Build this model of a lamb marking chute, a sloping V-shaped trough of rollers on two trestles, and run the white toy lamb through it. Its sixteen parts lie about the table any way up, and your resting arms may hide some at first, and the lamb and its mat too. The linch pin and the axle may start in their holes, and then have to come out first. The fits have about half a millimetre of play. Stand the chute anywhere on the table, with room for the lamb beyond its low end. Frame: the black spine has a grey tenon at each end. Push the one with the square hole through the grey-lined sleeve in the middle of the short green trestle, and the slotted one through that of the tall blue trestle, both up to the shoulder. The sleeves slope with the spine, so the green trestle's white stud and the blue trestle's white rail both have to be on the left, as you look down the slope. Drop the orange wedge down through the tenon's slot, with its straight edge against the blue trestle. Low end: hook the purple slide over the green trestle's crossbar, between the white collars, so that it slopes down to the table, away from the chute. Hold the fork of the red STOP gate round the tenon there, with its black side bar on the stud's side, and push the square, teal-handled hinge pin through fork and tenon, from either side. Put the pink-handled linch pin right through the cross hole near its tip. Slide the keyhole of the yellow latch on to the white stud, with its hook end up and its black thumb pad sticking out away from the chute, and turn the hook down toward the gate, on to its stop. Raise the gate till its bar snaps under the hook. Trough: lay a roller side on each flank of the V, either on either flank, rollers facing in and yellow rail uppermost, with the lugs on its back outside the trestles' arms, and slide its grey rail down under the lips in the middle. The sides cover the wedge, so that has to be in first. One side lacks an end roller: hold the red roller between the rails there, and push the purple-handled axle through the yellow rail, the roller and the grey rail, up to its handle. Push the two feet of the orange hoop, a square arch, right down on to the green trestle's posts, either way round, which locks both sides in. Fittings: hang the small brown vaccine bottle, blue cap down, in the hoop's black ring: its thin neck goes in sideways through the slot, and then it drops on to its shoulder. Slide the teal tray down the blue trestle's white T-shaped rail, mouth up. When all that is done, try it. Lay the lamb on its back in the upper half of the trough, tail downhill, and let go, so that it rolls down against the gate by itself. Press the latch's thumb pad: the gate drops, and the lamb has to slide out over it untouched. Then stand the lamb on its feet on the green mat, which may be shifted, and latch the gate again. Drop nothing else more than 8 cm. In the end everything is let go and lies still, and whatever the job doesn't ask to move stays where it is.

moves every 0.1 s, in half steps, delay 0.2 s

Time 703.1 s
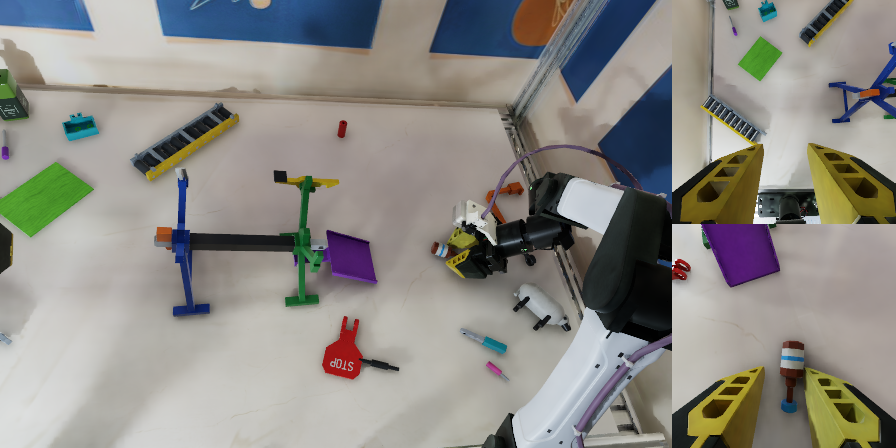C557 R576670346436576508522508597037 L416617310497588547600500507041

R529462409479508453500
R530466401478512451500
R521474410481510457500
R519480421485508462500
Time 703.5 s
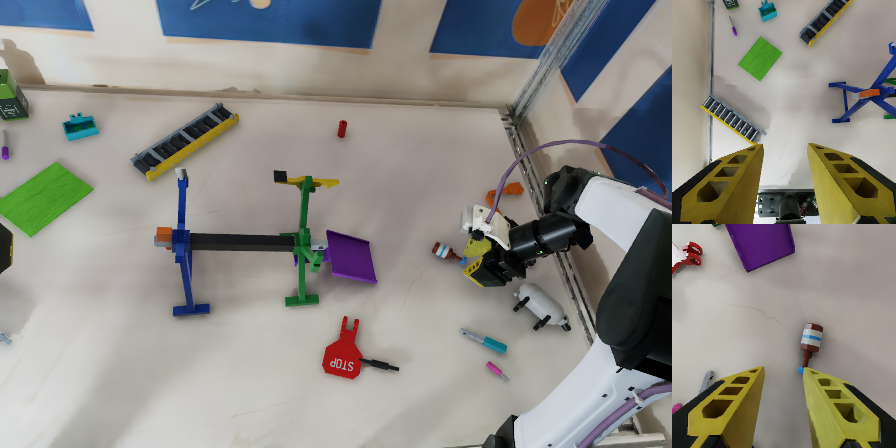C557 R580665336452588506526508596037 L416617310497588547600500507041

R522488437485510466500
R525492440486510468500
R531492429487512462500
R533490418487514456500
